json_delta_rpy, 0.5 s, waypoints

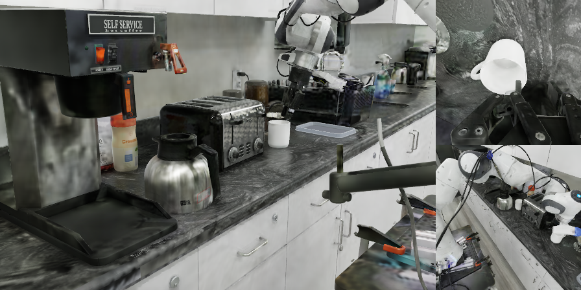R 665 -255 125, 19 23 -96, -78 62 -1, 42. Camera -142 989 405, 65 -71 -26, -74 -67 0

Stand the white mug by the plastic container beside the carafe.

{"arm": {"position": {"x": 18.1, "y": -6.2, "z": -56.7}, "rotation": {"roll": 0.7, "pitch": 1.3, "yaw": -1.3}, "grip": 0.46}}
